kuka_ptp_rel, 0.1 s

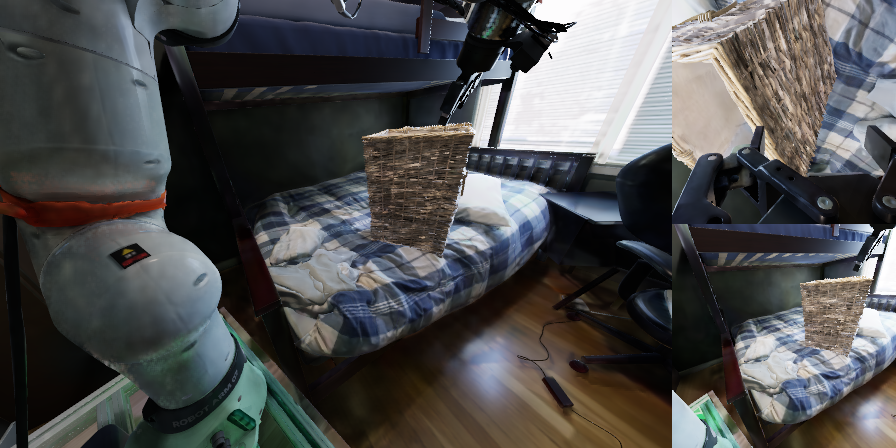R joints 8 14 -36 -85 42 106 -123, 680 -148 527, 40 38 -83, -92 13 -38, 88. Camera 24 -305 550, 65 60 -46, 64 -76 -9

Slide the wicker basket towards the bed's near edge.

PTP_REL {A1 -2.58, A2 3.08, A3 1.66, A4 6.44, A5 0.96, A6 -1.85, A7 -1.07}
